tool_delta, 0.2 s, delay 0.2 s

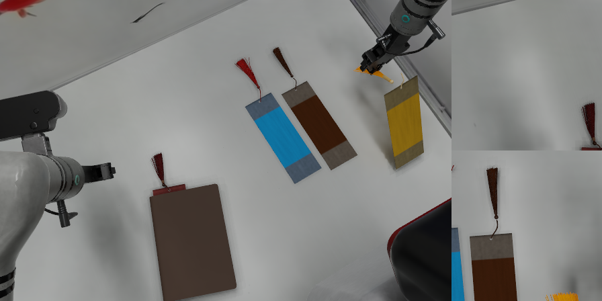R 290 663 361, -2 100 -7, 89 5 45, 5. L -222 620 136, -5 97 24, 98 0 22, 20. Camera 806, 0 96 28, 100 0 0

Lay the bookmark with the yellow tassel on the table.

R520500513500502500495 L500500500500500500501
